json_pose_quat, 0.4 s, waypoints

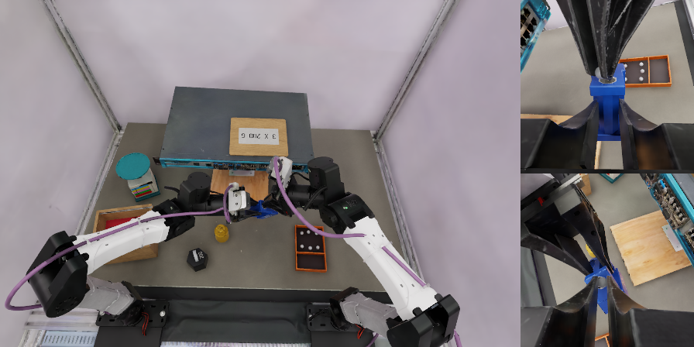R 244 -74 279, 31 85 -42, 94 -35 -2, 11. L 247 -50 231, 14 -97 -22, -96 -8 -25, 22. Camera -140 -46 964, 57 -1 -82, 2 -100 3
{"right": {"position": [0.244, -0.074, 0.279], "rotation": [0.313, -0.697, -0.475, -0.436], "gripper": 0.011}, "left": {"position": [0.247, -0.050, 0.231], "rotation": [0.344, 0.518, -0.584, 0.523], "gripper": 0.022}}

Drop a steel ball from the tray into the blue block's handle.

{"right": {"position": [0.241, -0.075, 0.277], "rotation": [0.313, -0.698, -0.475, -0.435], "gripper": 0.004}, "left": {"position": [0.247, -0.050, 0.232], "rotation": [0.344, 0.517, -0.584, 0.524], "gripper": 0.000}}
